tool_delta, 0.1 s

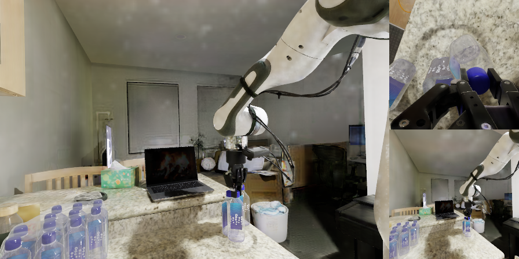R 151 241 718, -1 100 0, -69 0 -73, 31. Camera 439, 0 -1 100, 100 3 0

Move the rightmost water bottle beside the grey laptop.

R469532494500502502469
